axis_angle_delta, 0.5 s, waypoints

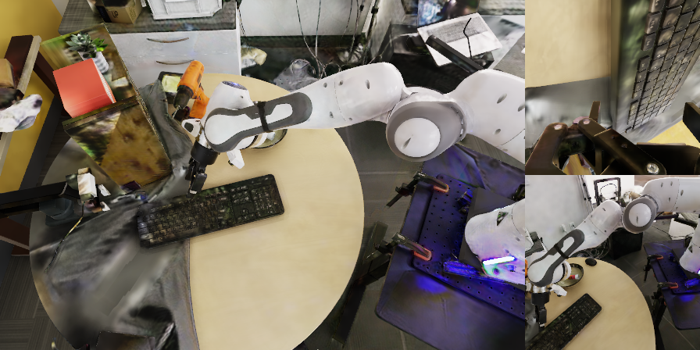R 805 205 69, 17 64 -75, -60 67 44, 85. Camera 431 450 915, 21 -41 -89, -89 -45 0

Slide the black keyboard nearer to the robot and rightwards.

position: 0.5 1.1 0.4; rotation: 0.08 -0.96 -0.28 1.4; gripper: 8.5
